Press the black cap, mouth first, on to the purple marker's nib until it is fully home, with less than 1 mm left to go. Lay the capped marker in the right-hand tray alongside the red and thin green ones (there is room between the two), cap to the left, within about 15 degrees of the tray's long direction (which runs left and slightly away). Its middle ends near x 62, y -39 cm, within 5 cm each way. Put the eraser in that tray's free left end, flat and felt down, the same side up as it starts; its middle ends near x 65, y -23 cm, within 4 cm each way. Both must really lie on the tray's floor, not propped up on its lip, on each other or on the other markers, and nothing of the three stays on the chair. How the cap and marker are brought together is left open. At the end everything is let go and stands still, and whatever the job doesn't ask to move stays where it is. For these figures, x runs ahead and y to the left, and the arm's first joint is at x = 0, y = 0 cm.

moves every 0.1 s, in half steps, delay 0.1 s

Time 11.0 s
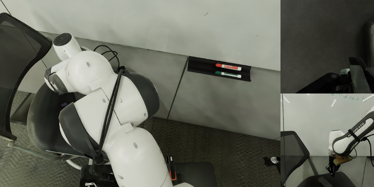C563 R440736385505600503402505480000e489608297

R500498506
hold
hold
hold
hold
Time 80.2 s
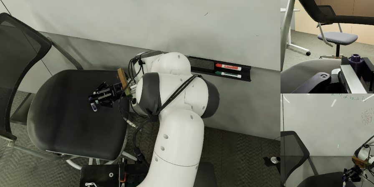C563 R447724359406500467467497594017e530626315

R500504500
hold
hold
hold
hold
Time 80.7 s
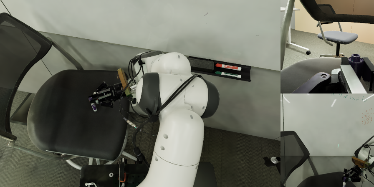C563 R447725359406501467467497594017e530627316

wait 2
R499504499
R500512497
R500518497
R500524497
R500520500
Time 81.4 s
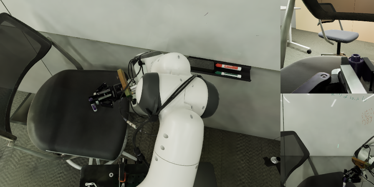C563 R447727358406501467467497594017e530627316

R501522501
R503528500
R503532500
R503536497
R503542497
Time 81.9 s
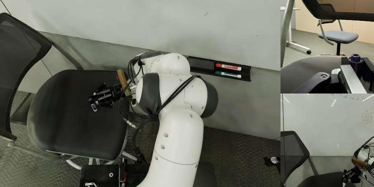C563 R447727359406500466466497594017e530628316

R504544496
R504544496
R506544497
R506542497
R506536497
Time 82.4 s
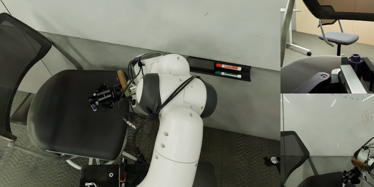C563 R446728359406499466466496594017e530630317

R506536497
R506534497
R506534497
R506534497
R504534496
R504534496
R504534496
R504534496
R504534496
R504534496
R507496496
R509458498
R536434508502502485490
R564410518503504476490
R588414523502506466490
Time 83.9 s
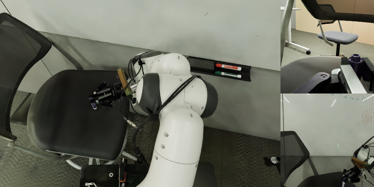C563 R449724361406503466466495594017e530626315

R599426524501508462490
R600442518501510462490
R569462502497508473490
R565470501497508473490
R568474504496510471490
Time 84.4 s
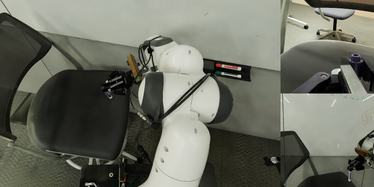C563 R464714369407522470469497595017e531612307

R580472512498510467490
R563472505497510476490
R566466508497510476490
R570466510497512473490
R581466513499514469490
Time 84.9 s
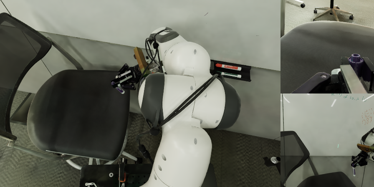C563 R477712373411537474472499596017e531606302

R562468506497512476490
R566466508498512477490
R570468510499512474490
R583468514499514472490
R562470509497512479490
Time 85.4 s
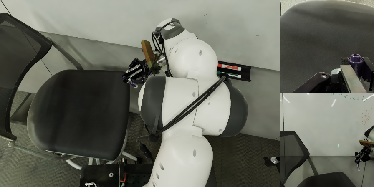C563 R490708378417552480477501597017e531601296

R564468512500514479490
R570468515500514476490
R584468519502516472490
R564472512500514479490
R564470512500514479490
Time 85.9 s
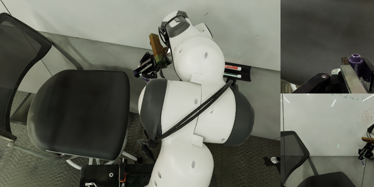C563 R503704383425565487483500599017e531597292

R571474514501516477490
R584474516501516475490
R563476508500514482490
R566476508500514482490
R573478510503516479490
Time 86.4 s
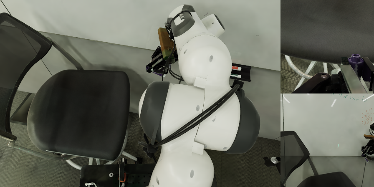C563 R516701387434575494489498599017e531595289

R586480512504518475490
R563480505501516483490
R565480504501516483490
R572484503502516482490
R588486505504518478490
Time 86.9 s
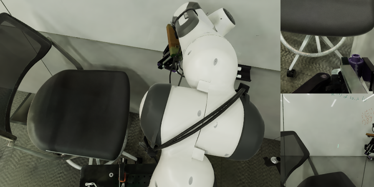C563 R530699390444583502495495600017e532593286

R564486499502516485490
R567486497504516483490
R573490494505516482490
R585492493505518479490
R563494486504516486490
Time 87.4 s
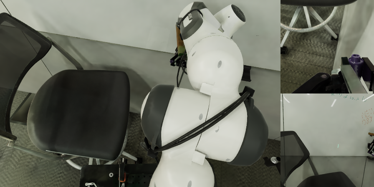C563 R546698394457590510501489599017e532592284

R565496482504516486490
R571500480505518485490
R583502479507518483490
R561500475503516489490
R564502475503516489490
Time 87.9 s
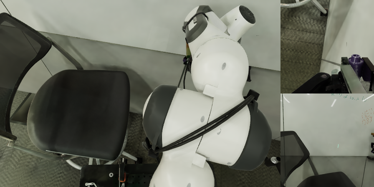C563 R560699395468593518507483598017e533592283

R571502477506516486490
R585504478508518485490
R562502474506514489490
R565504474505514490490
R572506478506514489490
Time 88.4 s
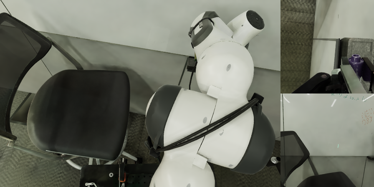C563 R573700396479595525512477597017e534592283

R585510481509514486490
R563510481505510490490
R566518484505508490490
R574522493505508490490
R582528496506508492490
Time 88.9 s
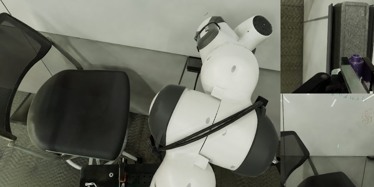C563 R586700396489594531516471594017e536592283

R570526494505506493490
R565524501504506496490
R555520507504504499490
R550518511
R545518511504504502490
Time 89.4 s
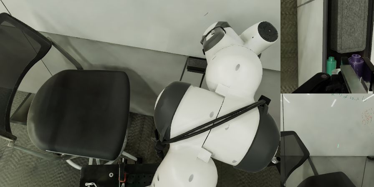C563 R597704396495594533517468593017e538595286

R541516509
R534514508
R529512506504502502490
R528512504
R528512504
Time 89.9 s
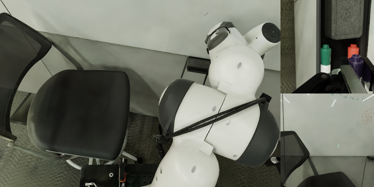C563 R602705397496594534518467593017e540597288

R528512504503504503490
R524510503
R517508501
R513506499
R511506498
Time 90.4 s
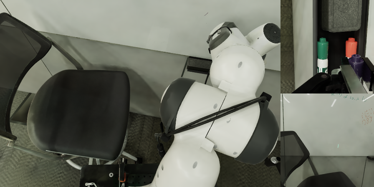C563 R604706398497594534518467593017e541598289

R510504496
R510506496
R510504496
R506504497
hold
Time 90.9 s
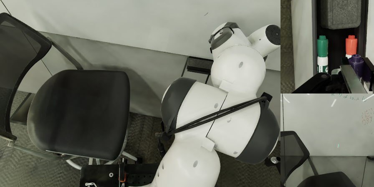C563 R606707398496593535520466592017e541598290

hold
R496500501
R496498498
R496498498
R496500498
R496500498
R496500498
R496498498
hold
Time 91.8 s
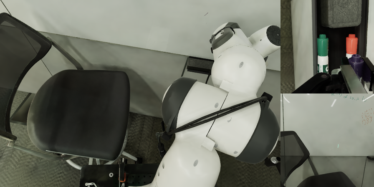C563 R606707398496594535520466592017e542599290

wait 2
R498514504
R500526508
R500528508
R504532510
R505532512
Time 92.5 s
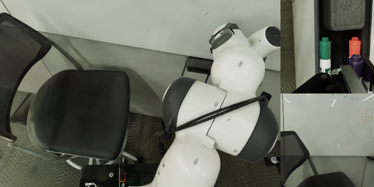C563 R605710398495594534520467592017e542600291

R506530513
R506528513
R508520515
R509518513503500495490
R509518510504500496490
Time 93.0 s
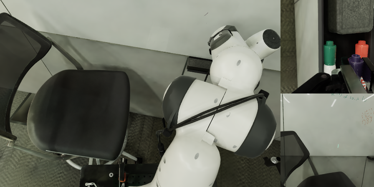C563 R605714398494594533519468593017e543601293

R509518510504500496490
R509518510
R509516508
R511512509504502496490
R511508509504502496490
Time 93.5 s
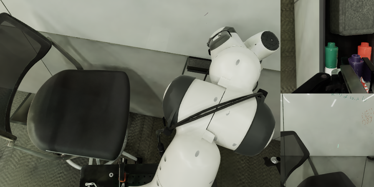C563 R605716399494594534519468593017e543602294

R509506508
R509504508
R509504508
R507506505
R504504502
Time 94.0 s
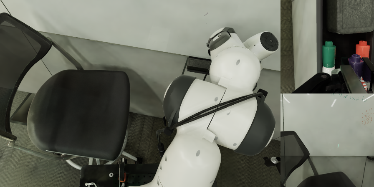C563 R606716399495593535519466592017e543603294

hold
hold
hold
hold
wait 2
R499500499500500500514
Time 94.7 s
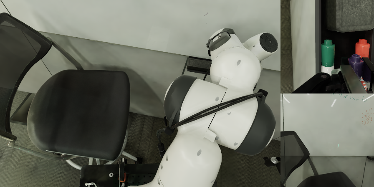C563 R606717400496593536519466592017e544603294

R499500499500500500506
R499500499500500500506
hold
hold
hold
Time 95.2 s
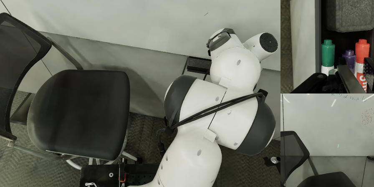C563 R606717400496593536519466592022e543602293

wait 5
R501478489
R501456480
R506428465496504490513
R510406448494506481513
R509396433492512473527
R504392427490516468517
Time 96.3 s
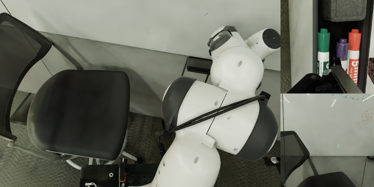C563 R609706397504593535516465592035e541598289

R495426440493514477516
R490458456495510488508
R493484468496508496500
R501498477496508496500
R505500485496508496500
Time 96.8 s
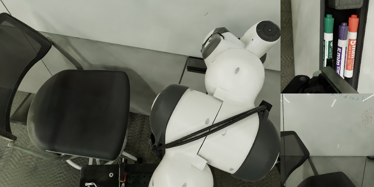C563 R608697391513593533516465592051e535591282

R503498489497506497500
R500494492
R500494494
R502494496
R500496497
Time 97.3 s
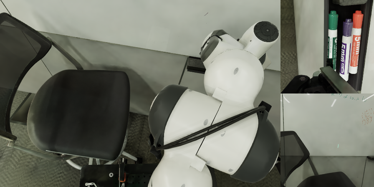C563 R609697389516594532518466592051e535591281

hold
hold
hold
hold
hold
